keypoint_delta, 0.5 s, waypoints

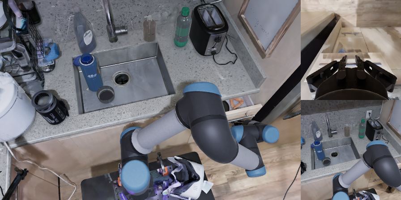R 476 1196 524, -15 82 55, -97 -1 -25, 30. Camera 1251, 0 87 49, 100 0 0

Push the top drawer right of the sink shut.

R493499533495500499504500501
